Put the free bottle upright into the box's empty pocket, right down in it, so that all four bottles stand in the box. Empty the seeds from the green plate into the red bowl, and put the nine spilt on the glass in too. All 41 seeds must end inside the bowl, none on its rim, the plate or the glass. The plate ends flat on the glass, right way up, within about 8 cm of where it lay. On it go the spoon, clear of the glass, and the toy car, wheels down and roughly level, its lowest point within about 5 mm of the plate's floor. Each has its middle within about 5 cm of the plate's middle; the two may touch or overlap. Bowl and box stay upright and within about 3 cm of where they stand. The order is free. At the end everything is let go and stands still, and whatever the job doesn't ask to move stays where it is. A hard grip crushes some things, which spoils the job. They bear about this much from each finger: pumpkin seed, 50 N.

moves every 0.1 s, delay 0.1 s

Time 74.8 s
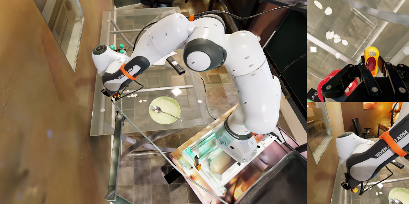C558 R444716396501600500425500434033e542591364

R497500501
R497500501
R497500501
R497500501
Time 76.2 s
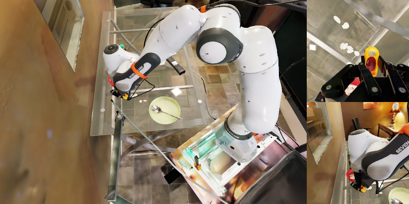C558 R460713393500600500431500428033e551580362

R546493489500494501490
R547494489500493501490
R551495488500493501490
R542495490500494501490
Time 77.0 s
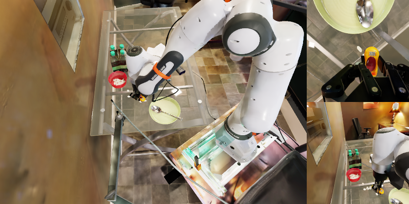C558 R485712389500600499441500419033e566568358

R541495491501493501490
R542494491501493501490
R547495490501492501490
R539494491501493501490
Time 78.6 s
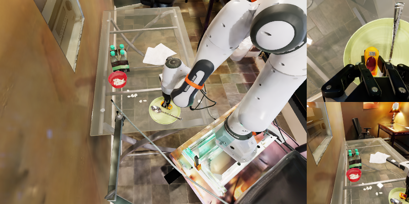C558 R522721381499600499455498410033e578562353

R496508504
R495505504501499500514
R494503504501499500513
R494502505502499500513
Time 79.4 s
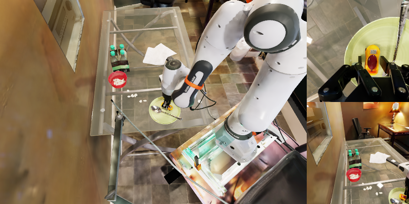C558 R521724382499600499457499410046e576563355

R498502500
hold
hold
hold
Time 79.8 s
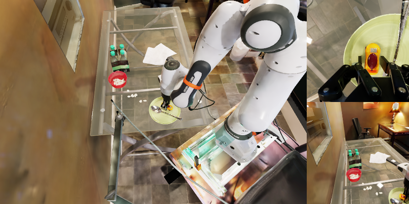C558 R521724382499600499457499410046e575564356

R500493500
R501488500
R501479500
R502469499
R504472498
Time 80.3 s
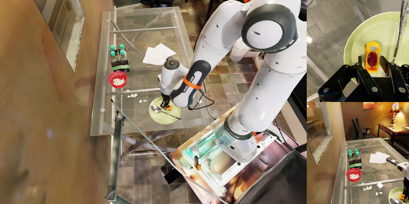C558 R520722383499600500456499410046e576563355

R505477496
R507485495
R508491494
R509494494
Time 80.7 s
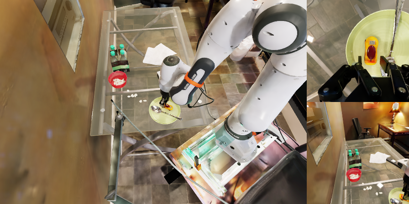C558 R518718383498600501456500410046e580561352

R509494494
R508494495
R506495498
R504496500
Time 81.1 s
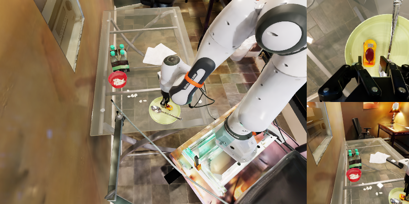C558 R520717382499600499457499410046e581561351

R502498501
hold
hold
R499502500
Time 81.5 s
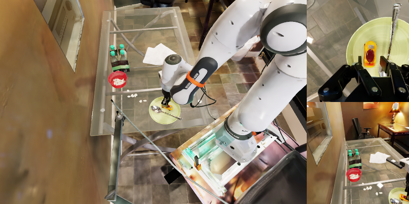C558 R521716382499600499457499410046e582560350

R499502500
R499502500
R499502500
R499502500
R499502500
R499502500
R494501501500499500478
R490501503500497500478
R477499508500493500481
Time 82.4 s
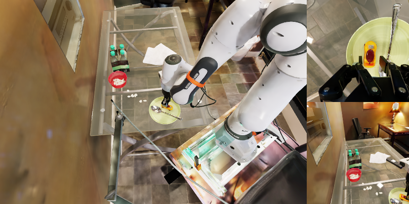C558 R521716382499600499457499410034e582560350

R465498512500489500490
R455498516500486500500
R449499518500485499500
R453500517500485499500
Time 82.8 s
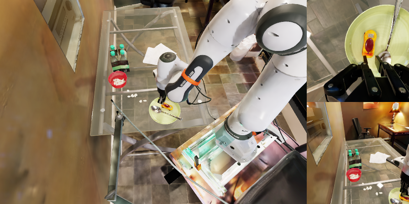C558 R511714385498600499467499405023e579561352

R452505518500484498500
R455509518501484498500
R457512517501485498500
R468512513501489499500
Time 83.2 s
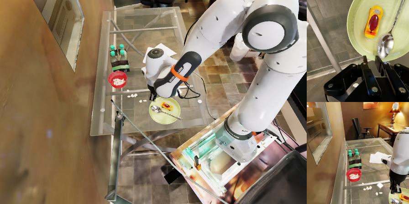C558 R499714389498600499481499402023e573565356

R475515510501492499500
R480517509501493498500
R482517508501494498500
R483516508501494499500
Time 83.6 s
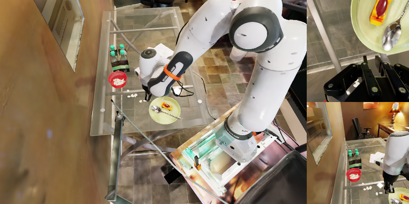C558 R494717390498600498487498401023e568568360

R485514508501495499500
R487512508502496499500
R488511508502496499500
R488511508502496499500
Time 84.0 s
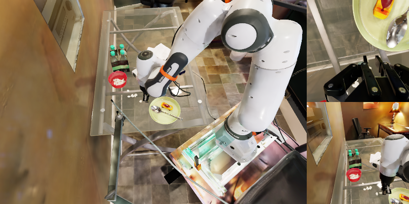C558 R491720391499600498490497401023e565571362

R488511508502496499500
R490509507502497499500
R492507507502497499500
R494506506502498499500
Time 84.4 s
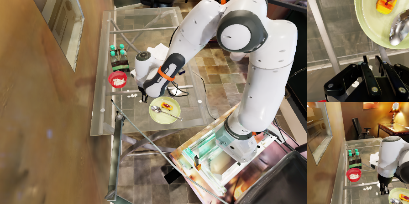C558 R489722391499600497492497400023e563572364

R496504506502498499500
R496504506502498499500
R497503506503498499500
R497503505
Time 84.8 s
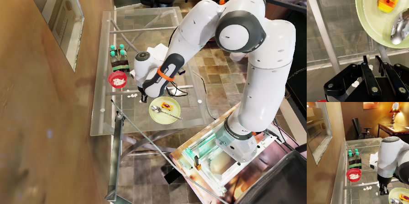C558 R488723392499600498493498400023e562573364

R498503504
R499502502
hold
hold
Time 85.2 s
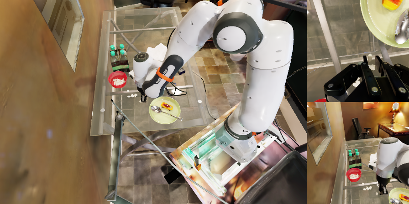C558 R487723393500600500495499400023e561573364

hold
hold
R501501499
R502503500
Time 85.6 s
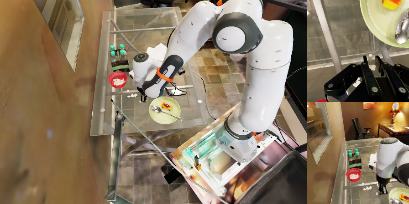C558 R487724393500600500494500400023e561574364

R502505500
R501506500
R500507499
R499507499
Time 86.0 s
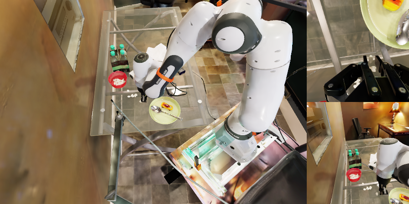C558 R488725393501600500494500400023e560574364

R498507500
R497506500
R497505501
R497504501
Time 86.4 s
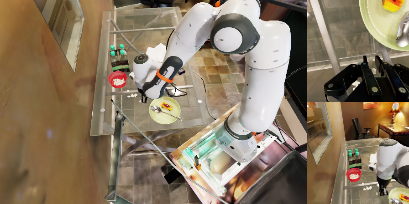C558 R489726393501600499494500400023e560574365

R497504501
R497504501
R497504501
R498504500
R498504500
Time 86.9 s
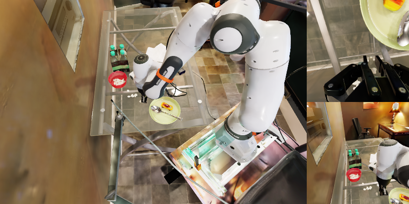C558 R488726393501600500493500400024e560575365

R499504499
R499504499
R500504499
R500504499
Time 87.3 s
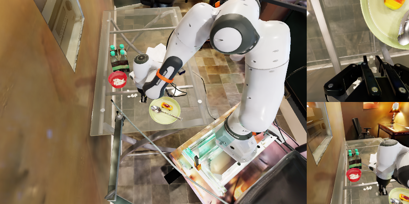C558 R488726393500600500494500400024e560575365

R501504499
R501504499
R501504499499500500476
R501504499499500500476
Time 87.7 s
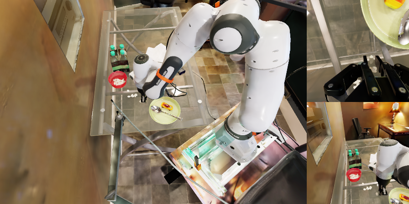C558 R488726393500600500494500400022e559575365

R501504499499500500478
R503501499499500500488
R503501500499500500492
R503501500499500500492
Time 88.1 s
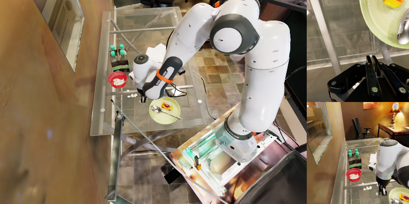C558 R487726393499600500494500400008e560574364

R503501500499500500492
R503501500
R503501500
R503501500
R503501500
R503498500
R503495500
R503487500
R503479500
R503467500
R503455500
R504458498
R506465496
R508475495
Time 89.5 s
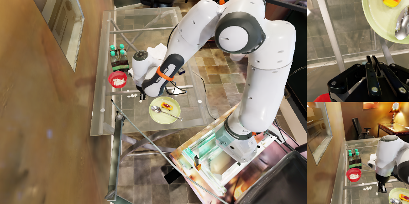C558 R486719394498600502493501400008e562572363

R509483494
R510486494497499499492
R510486493497499499492
R509487495
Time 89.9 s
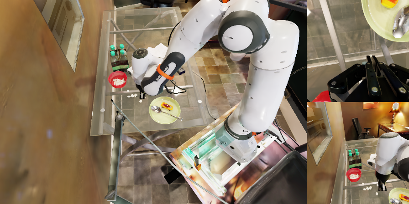C558 R486717394499600500494500400008e564571362

R507489496
R504493498
R502497498
hold
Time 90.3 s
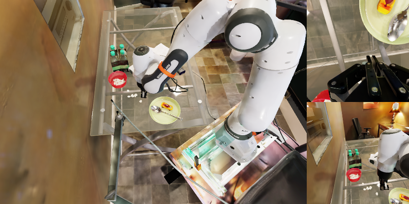C558 R488714393499600499494499400008e567569361

R499503500
R498503501
R497502502
R497502502
R497502502
R497502501
R497502501
R497502501
R492501506500501500492
R486500510500503500492
R475497519500505500492
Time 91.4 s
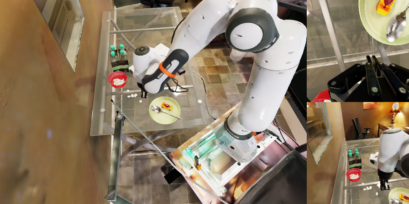C558 R487714393499600499494499400008e566569361

R468496526500507499492
R466495529500507499492
R463496531500508499492
R461497531500509498492
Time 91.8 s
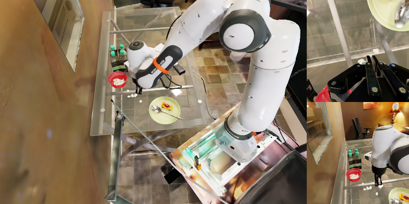C558 R480712399498600499490499401008e564571363

R459497531500509498492
R466499525500508498492
R465500525500507498492
R464501526500508498492
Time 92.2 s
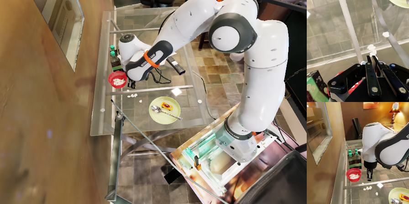C558 R469709409498600499483499402008e558577368

R460500529500508498492
R466501525501507498492
R465504526501507498492
R463506527501508498492
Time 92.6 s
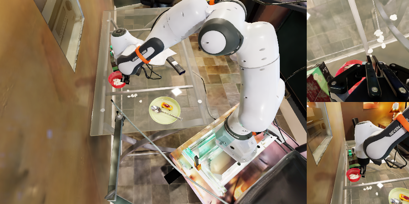C558 R461708415498600499478498403008e553583371

R459507530501509498492
R467507524501507498492
R471515522501507498492
R475522519501507498492
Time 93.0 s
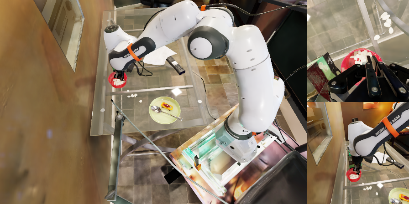C558 R451709423498600499472498404008e547591374

R481519514501506498492
R485521511501505498492
R489521508501504498492
R493515505501504498492
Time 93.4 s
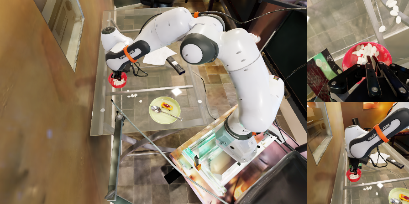C558 R446715426498600498468497405008e543598376

R495509504502503498492
R496504503502503498521
R497501502502502498521
R498500502502502498520
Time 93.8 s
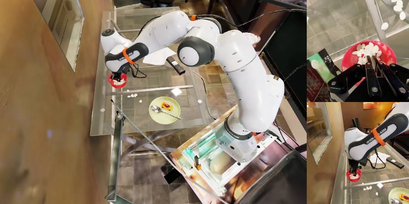C558 R445718426498600498467497405017e542601377

R499500502502502498511
R500501501502502498500
hold
hold
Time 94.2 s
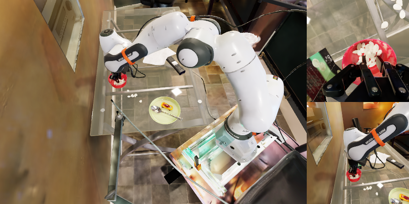C558 R445717426499600499466499406028e541601376

hold
hold
hold
hold
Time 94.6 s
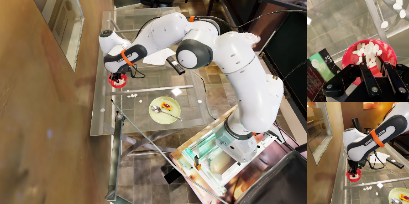C558 R445718427500600500465500406028e541602376

hold
R500494500
R500489500
R500480500
R501472499
R502475498
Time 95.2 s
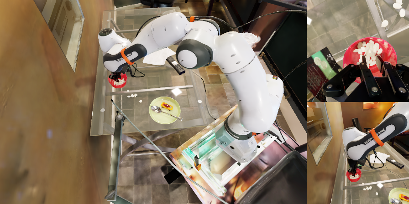C558 R444715428499600500465500406028e541601376

R503481497
R504488496
R504494495
R504496495
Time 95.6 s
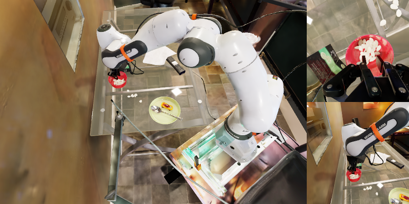C558 R444711428499600500465500406028e542599375

R504497495
R504497496
R504497496
R503498497
R502499498
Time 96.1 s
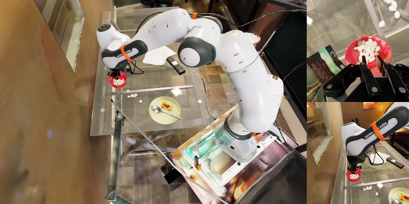C558 R445710427500600500465500406028e542599375

hold
hold
hold
R499501502
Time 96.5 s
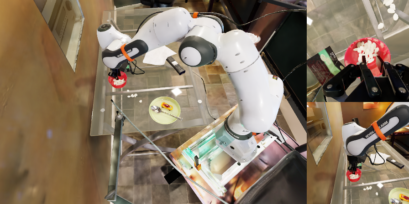C558 R445710426500600500466500406028e543598374

R498501502
R498501502
R498501502
R498501501
R498501501
R498501501
R498501501
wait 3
R502501498500502500500
R505501495500504500500
R513501487500510500500
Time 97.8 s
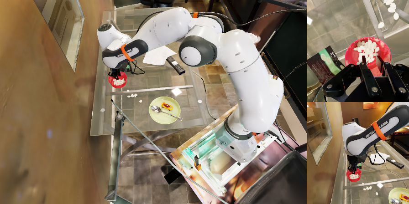C558 R445710427499600500465500406028e543597374

R521500479499516500500
R529497470499521500500
R535494463500525499500
R537498463500525499500
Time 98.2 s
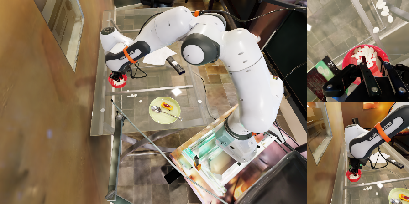C558 R450713421499600499450498413028e545593373

R536503466501524499500
R529502477501518499500
R522508486501512499500
R514512493500507500500
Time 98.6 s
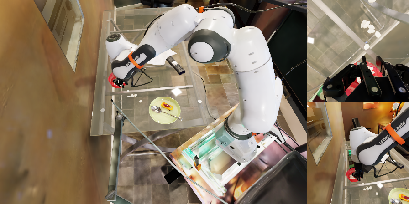C558 R456715413499600499437499423028e547587369

R509514497500505500500
R507514498501504500500
R504513499501504500500
R501512499501504500500
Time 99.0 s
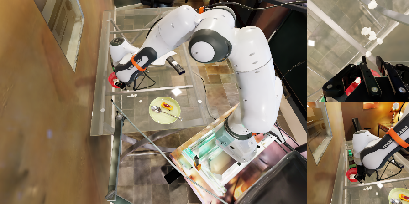C558 R460719412499600499434499425028e547587368

R500512500501503499500
R499512500501503499500
R499512501501503499500
R499511501501503500500
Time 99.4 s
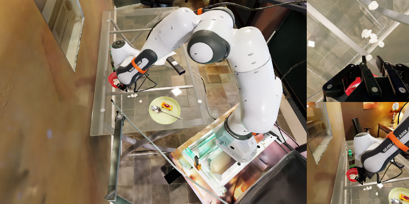C558 R460722411499600499433499425028e547588369

R498508501
R498505502
R498502501
R498501501
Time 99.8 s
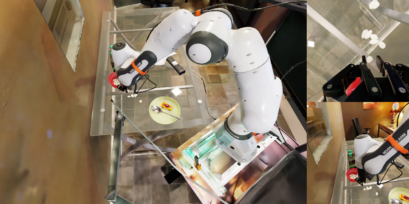C558 R460724411499600499433499426028e546589369

R499501501
R499501501
R498501501
R498501501
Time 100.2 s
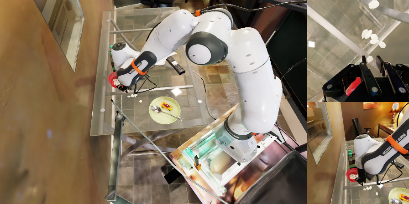C558 R460724411499600500432499427028e546589368

R498501501
R499501501
R499501502
R499501502
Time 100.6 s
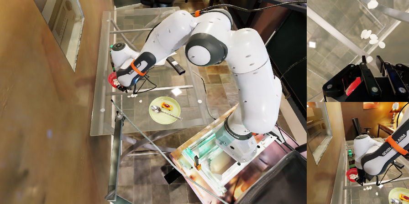C558 R460724411499600500432500427028e545589368

hold
R498500501
hold
hold
hold
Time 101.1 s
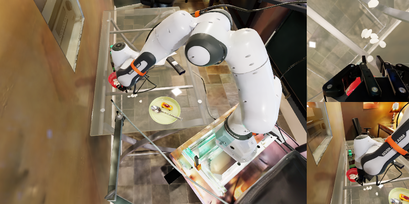C558 R460724411499600500431500427028e545589368

R499502500
R499503500
R499505500
R500506500
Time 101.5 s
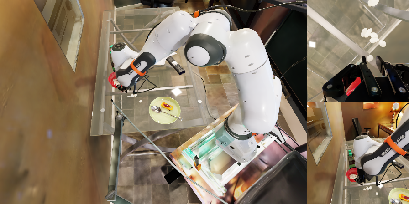C558 R460725412499600500431500427028e545590368

R500506500
R500506500
R499505500
R499506500
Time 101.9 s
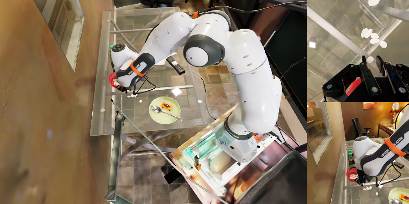C558 R460726412499600500431500427028e544590368

R500506500
R500506500
R500506500500500500471
R500506500500500500471
R500506500500500500474
R501506499499500500483
